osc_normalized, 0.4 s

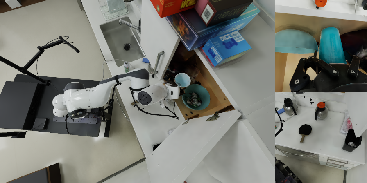R 830 115 573, 68 48 -56, -57 82 1, 88. Camera 576 -192 1296, -2 31 -95, 100 6 0

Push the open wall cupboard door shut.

[-0.195, -0.141, -0.007, 0.000, 0.000, 0.000, -1.00]
